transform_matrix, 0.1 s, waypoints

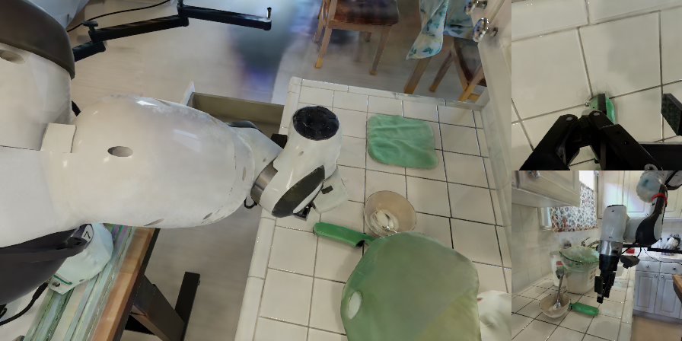R 488 189 101, 8 17 -98, 21 96 18, 58. Camera 427 -226 831, -9 55 -83, 99 16 0
matrix: -0.974 0.214 0.080 0.488 0.225 0.960 0.166 0.189 -0.041 0.180 -0.983 0.101; gripper: 0.058

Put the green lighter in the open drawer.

matrix: -0.976 0.183 0.118 0.529 0.197 0.973 0.120 0.165 -0.093 0.141 -0.986 0.086
